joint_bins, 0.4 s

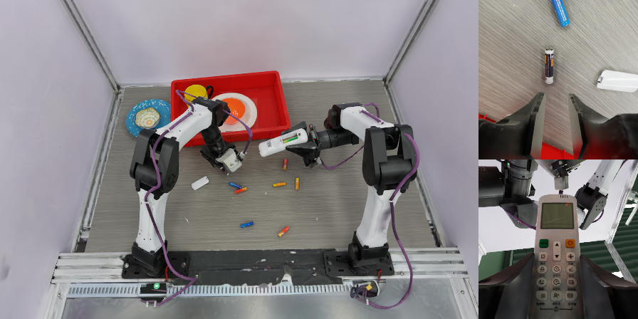R joints 6 115 81 -82 -83 63, 307 -100 215, -16 98 -11, -99 -16 0, 47. L joints -25 122 99 -76 19 113, 333 119 52, -29 -22 -93, -68 73 4, 27. Camera -176 18 947, 50 3 -86, -1 -100 -4

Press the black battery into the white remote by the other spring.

128 128 128 128 128 128 104 128 128 128 129 129 127 81
